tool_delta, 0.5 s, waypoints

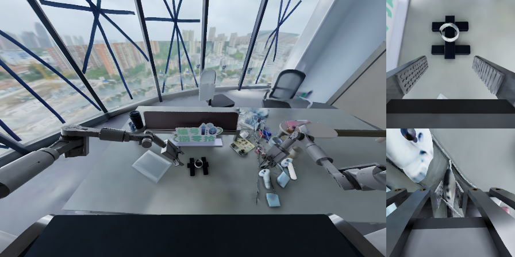R 562 791 423, -19 98 -9, -39 1 92, 24. L -73 695 416, 51 86 4, 6 1 -100, 78. Base. Camera 811, 0 68 73, 100 0 0

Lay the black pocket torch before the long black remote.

R517502489500516499494 L500500500500501499502 B500500500
